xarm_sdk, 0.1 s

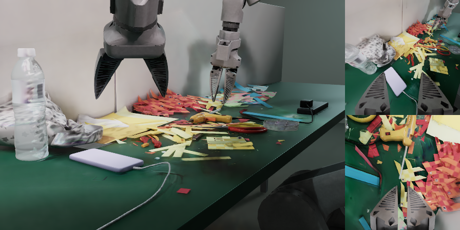R 592 -209 48, 15 -2 -99, 95 29 14, 31. L 464 433 147, 45 -46 -76, -71 -70 0, 119. Camera -28 1022 239, 55 -82 -18, -83 -55 0
right.set_servo_cartesian([592.1, -209.2, 48.1, 172.2, 3.8, 106.7])
right.set_gripper_position(221)
left.set_servo_cartesian([463.9, 433.3, 147.0, -179.9, -40.1, -45.3])
left.set_gripper_position(840)

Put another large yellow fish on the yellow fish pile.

right.set_servo_cartesian([594.5, -214.7, 41.1, 172.3, 4.0, 107.0])
right.set_gripper_position(230)
left.set_servo_cartesian([463.7, 433.3, 146.8, -180.0, -40.1, -45.3])
